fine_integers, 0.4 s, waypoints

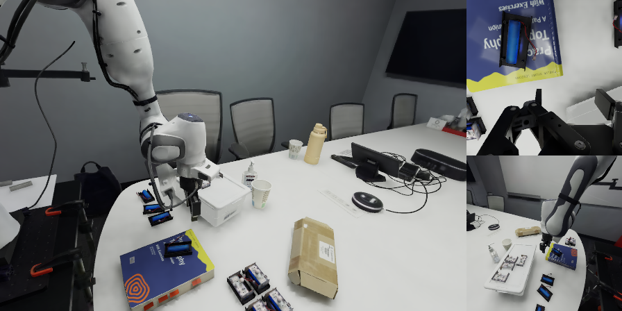R 509 -26 128, 2 2 -100, 12 99 2, 72. Camera 293 -611 664, 47 76 -45, 87 -49 8
50942,-2649,12784,1917,31212,338,7235

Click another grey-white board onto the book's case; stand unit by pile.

58946,10303,19272,-2900,31307,10,8820
